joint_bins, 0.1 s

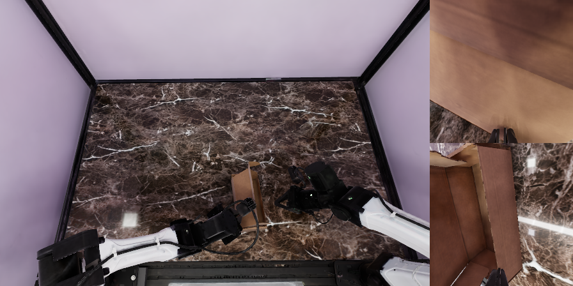R joints 41 82 41 -17 -28 53, 209 -139 87, 8 66 -75, -11 -74 -66, 2. L joints -71 101 51 6 -10 -8, 173 -12 82, 39 -62 -68, -85 -53 -1, 3. Camera 40 58 908, 42 0 -91, -1 -100 -1

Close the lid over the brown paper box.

128 128 128 128 128 128 4 130 131 134 121 133 134 8
